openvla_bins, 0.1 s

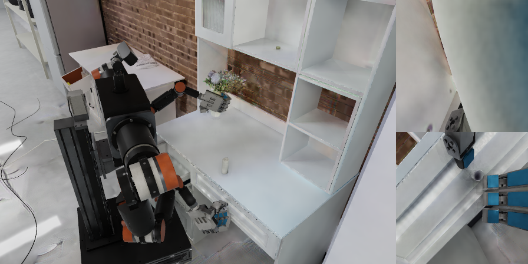R 135 373 1428, 60 -43 68, -6 -87 -49, 32, tips -100 -65 137, -97 -109 134, -72 -126 131, -46 -141 127. L 129 -196 1930, 22 -44 87, 97 -3 -26, 5, tips -98 80 124, -83 90 116, -56 102 111, -29 112 99. Camera 1019, 0 -83 -56

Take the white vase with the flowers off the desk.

129 128 129 128 128 128 46 128 126 127 130 132 126 131 132 125 131 133 125 128 136 114 128 134 132 0 128 128 128 128 128 128 128 128 128 128 128 128
